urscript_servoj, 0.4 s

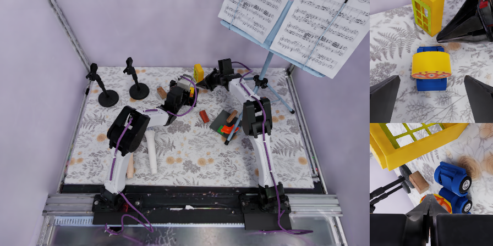R joints 14 150 128 -23 -27 67, 595 -44 74, 51 60 -62, -41 -46 -79, 0. L joints -32 126 75 34 -8 -2, 523 13 94, 88 -38 -28, -39 -92 0, 88. Camera -172 11 989, 50 1 -87, 1 -100 -1
servoj([0.2422, 2.6230, 2.2426, -0.3972, -0.4708, 1.1734]) # right
rq_move(255) # right
servoj([-0.5502, 2.1943, 1.3110, 0.5884, -0.1402, -0.0435]) # left
rq_move(0) # left

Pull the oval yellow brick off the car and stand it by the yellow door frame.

servoj([0.2624, 2.6097, 2.1289, -0.2641, -0.4269, 1.2150]) # right
servoj([-0.5377, 2.3263, 1.4468, 0.5822, -0.1200, -0.0346]) # left
